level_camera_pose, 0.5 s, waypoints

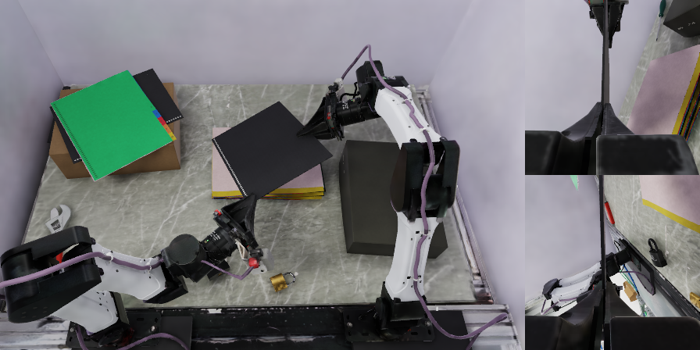R 113 764 590, -90 44 4, 42 88 -24, 3. L -2 762 405, 75 -13 65, 38 89 -25, 2. Camera 971, 2 85 52, 100 -2 0
R528691397410544504542588476003 L499690351575487565538589475002

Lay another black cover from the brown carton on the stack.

R527688395409542502541588477000 L499689352573485567539589478000
